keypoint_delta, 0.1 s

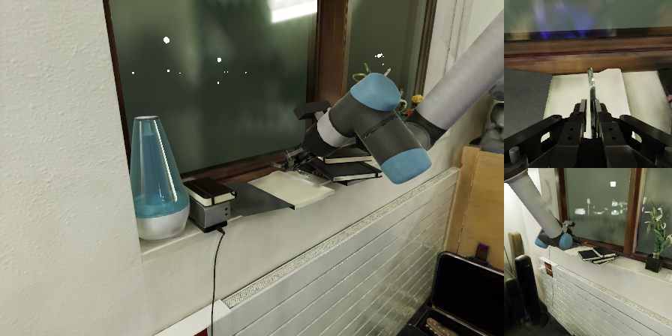R 95 216 711, -45 64 62, 81 0 59, 8. Camera 288, -1 30 95, 100 2 0

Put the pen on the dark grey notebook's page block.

R496516504508501504494501494
